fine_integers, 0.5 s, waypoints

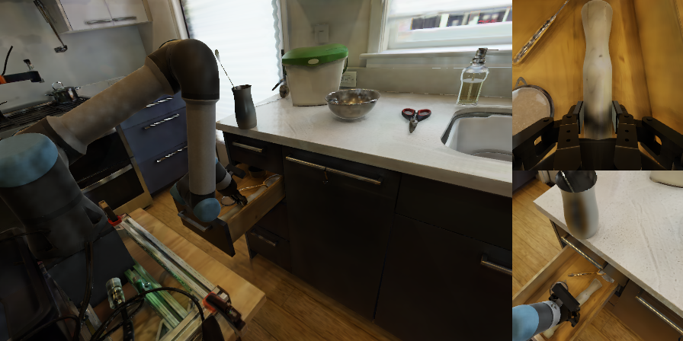R 523 18 -272, 40 -3 -92, -9 -100 0, 32. Camera -5 -643 367, 60 62 -51, 65 -74 -14
52275,1795,-27164,30547,-1350,6406,3222

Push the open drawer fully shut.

51842,1681,-26364,30509,-1348,6487,5020
